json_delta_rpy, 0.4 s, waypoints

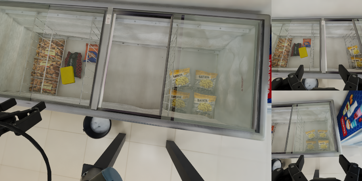R 371 -369 419, 47 1 -88, -2 -100 -2, 88. L 435 414 398, 53 2 -85, 3 -100 -1, 88. Camera 479 84 741, 9 8 -99, 13 -99 -7

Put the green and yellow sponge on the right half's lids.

{"left": {"position": {"x": 92.5, "y": 99.1, "z": -100.3}, "rotation": {"roll": 1.0, "pitch": -6.4, "yaw": 5.6}}}
